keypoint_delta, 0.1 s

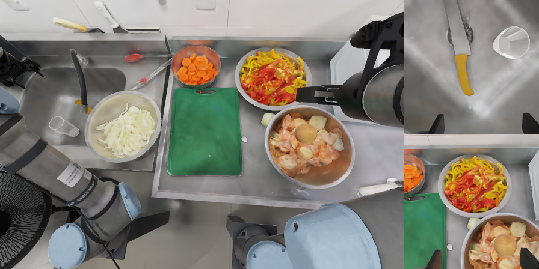R 241 374 212, 5 86 50, 100 -1 -8, 87. L -799 699 508, 0 100 0, -76 0 -65, 88. Camera 1020, -5 94 33, 100 5 0

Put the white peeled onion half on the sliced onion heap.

R500500500496500500505500500 L504415475496501504503501495
